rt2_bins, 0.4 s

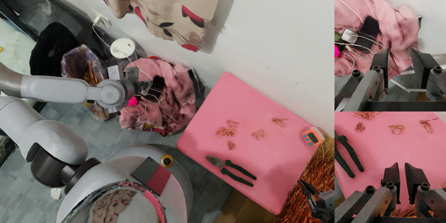R 344 -407 790, 36 61 -71, 86 -51 0, 11. L 352 248 627, 52 -8 -85, 57 -71 41, 30. Camera 154 7 1669, 14 10 -98, 58 -81 0

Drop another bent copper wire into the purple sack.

0 128 128 128 128 128 128 224 140 41 162 133 105 61 177
